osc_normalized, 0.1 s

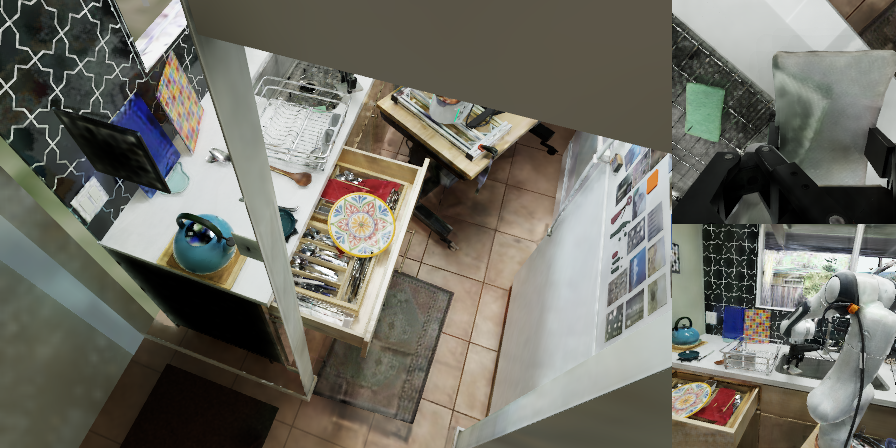R 369 -270 297, 4 1 -100, 34 94 2, 63. Camera 1392 833 1693, -34 -39 -86, -75 66 -1

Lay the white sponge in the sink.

[0.003, -0.052, -0.013, -0.004, -0.003, -0.016, 0.08]
